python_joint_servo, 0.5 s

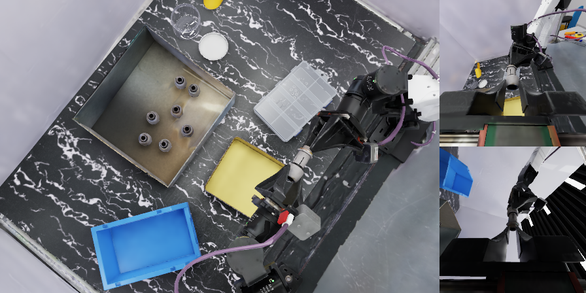R joints 34 61 23 50 -58 -112, 181 -23 304, -6 99 9, -53 -11 84, 18. L joints -26 58 50 1 66 20, 185 50 324, -3 -100 -5, -97 4 -24, 32. Camera 274 166 1027, 8 -11 -99, -80 -59 0
right.servo_j([0.601, 1.061, 0.398, 0.871, -1.015, -1.953])
right.gripper.move(0.018)
left.servo_j([-0.451, 1.005, 0.872, 0.011, 1.145, 0.348])
left.gripper.move(0.032)

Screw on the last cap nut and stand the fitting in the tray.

right.servo_j([0.625, 1.087, 0.421, 0.856, -0.996, -1.956])
right.gripper.move(0.000)
left.servo_j([-0.450, 1.006, 0.872, 0.013, 1.143, 0.346])
left.gripper.move(0.000)
